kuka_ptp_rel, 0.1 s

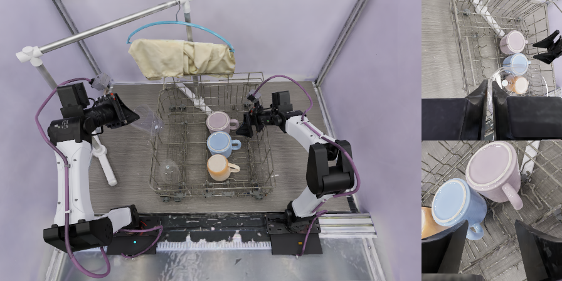R joints 8 94 63 -17 -49 -18, 367 -131 149, 33 81 -49, 78 -52 -34, 75. L joints 9 67 83 -55 33 -11, 295 254 337, 73 -43 -53, -15 -86 49, 8. Camera -161 -8 953, 50 1 -87, -1 -100 -2

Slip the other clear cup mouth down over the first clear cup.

R: PTP_REL {A1 -0.05, A2 -0.59, A3 -1.60, A4 2.96, A5 -0.33, A6 3.36}
R: GRIP(88.0)
L: PTP_REL {A1 -1.45, A2 0.05, A3 -1.88, A4 3.66, A5 -0.50, A6 -3.56}
L: GRIP(0.0)
